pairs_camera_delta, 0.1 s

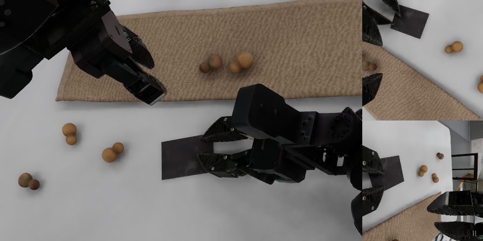R 36 39 799, -64 5 76, 26 -92 28, 20. L -33 -61 788, 50 28 82, -37 -79 50, 48. Camera 710, -39 -38 -84

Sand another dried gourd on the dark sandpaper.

R: position x=+5 y=+7 z=+5 rotation rx=-0.8 ry=+1.0 rz=+0.1 grip=-1 | L: position x=-28 y=+19 z=+1 rotation rx=-3.0 ry=-2.9 rz=-1.4 grip=+1
